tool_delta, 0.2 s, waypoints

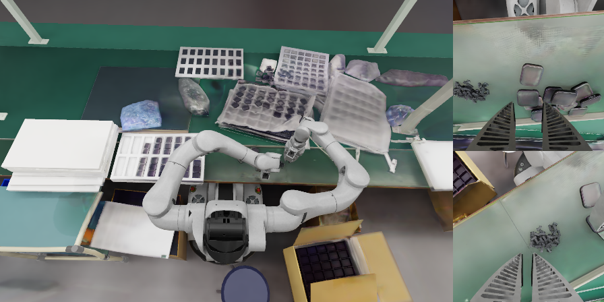R 379 1262 618, 0 100 -1, -85 0 52, 16. L 222 1261 624, 1 87 50, -99 -4 9, 49. Camera 1311, 1 88 47, 100 -1 0

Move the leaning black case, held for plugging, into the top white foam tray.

R500500500500500500501 L507500508498501500501
